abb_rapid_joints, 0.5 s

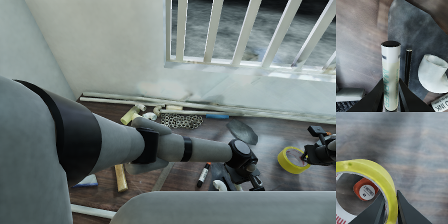R joints 17 47 26 -103 23 67 -25, 400 -501 64, 34 -4 -94, -10 -99 1, 14. L joints -33 -10 -89 -69 -51 10 -71, 323 -197 42, 0 0 -100, -27 96 0, 17. Torso joints 680. Base. Camera 63 60 686, 70 0 -72, 0 -100 0
T_ROB_R: MoveAbsJ [17.0,46.7,25.9,-103.4,23.3,66.9,-25.4], vmax, fine, tool0;
T_ROB_R: g_MoveTo 13.8;
T_ROB_L: MoveAbsJ [-33.2,-10.0,-88.9,-69.4,-50.7,9.6,-71.3], vmax, fine, tool0;
T_ROB_L: g_MoveTo 17.2;
Set_torso [680.0];
Set_base [0.0,0.0,0.0];

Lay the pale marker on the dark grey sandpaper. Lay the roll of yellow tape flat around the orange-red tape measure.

T_ROB_R: MoveAbsJ [15.6,46.0,23.5,-99.3,22.1,63.8,-25.4], vmax, fine, tool0;
T_ROB_R: g_MoveTo 0.0;
T_ROB_L: MoveAbsJ [-31.1,-11.6,-88.9,-64.9,-52.1,7.6,-69.3], vmax, fine, tool0;
T_ROB_L: g_MoveTo 0.0;
